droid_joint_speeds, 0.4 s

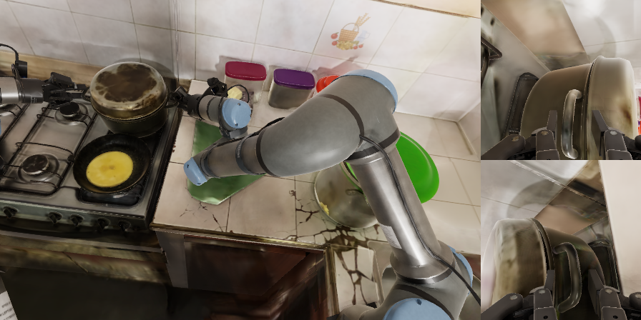R joints -60 -144 -90 25 91 69, 803 -69 47, 74 45 -50, -24 -53 -82, 34. L joints -75 -156 -57 -50 22 -1, 899 234 39, 29 -88 -37, -1 -39 92, 34. Camera 80 3 751, 52 -26 -81, -27 -95 13

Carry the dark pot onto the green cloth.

[0.00, -0.02, 0.03, -0.01, 0.00, 0.00, 0.61, -0.01, -0.01, -0.01, 0.11, 0.00, -0.09, 0.61]
